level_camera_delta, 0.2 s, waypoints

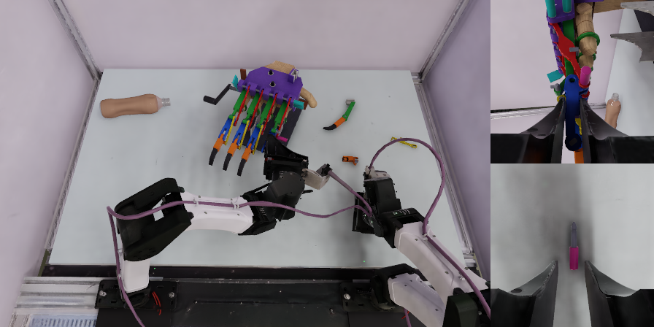R 306 938 362, 5 86 50, 100 0 -10, 28. L 58 745 501, 13 6 99, -3 100 -6, 14. Camera 958, -1 86 51, 100 1 0

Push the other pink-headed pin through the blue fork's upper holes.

R501504498500500500501 L500500500500500500486
